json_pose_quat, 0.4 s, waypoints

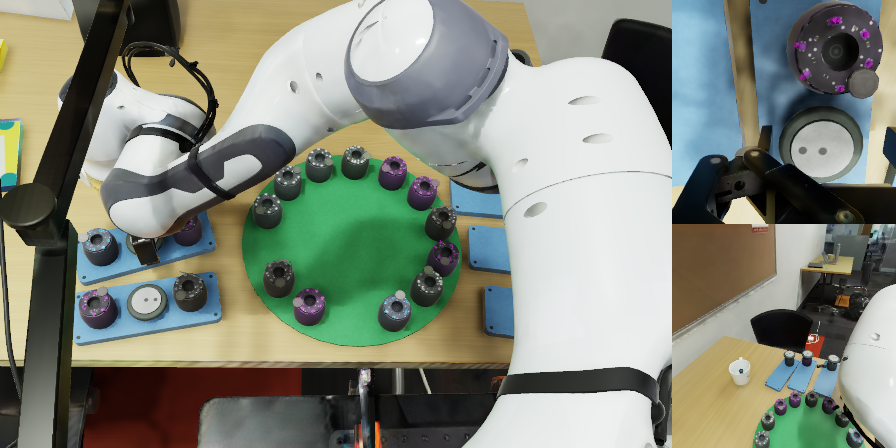R 490 412 31, -1 -2 -100, -97 -26 1, 82. Camera -12 202 877, 53 -10 -84, -5 -100 9
{"arm": {"position": [0.490, 0.412, 0.031], "rotation": [0.011, 0.794, -0.608, 0.005], "gripper": 0.082}}

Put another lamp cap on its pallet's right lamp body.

{"arm": {"position": [0.493, 0.418, 0.024], "rotation": [0.002, 0.796, -0.605, 0.000], "gripper": 0.030}}
